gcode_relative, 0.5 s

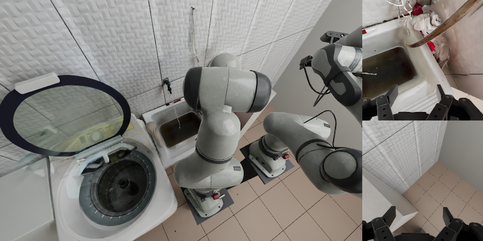R 207 -507 500, 34 -35 -87, -71 -71 1, 88. L 434 -89 188, 18 -26 -95, -37 -91 18, 75. Camera -73 367 1059, 46 -22 -86, -44 -90 0

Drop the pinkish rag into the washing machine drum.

T1 G91 G1 X0.0 Y0.0 Z0.0 A-0.1 B0.1 C-0.1 S88.2
T2 G91 G1 X10.7 Y-105.3 Z-85.0 A-2.7 B-8.6 C-2.4 S75.5
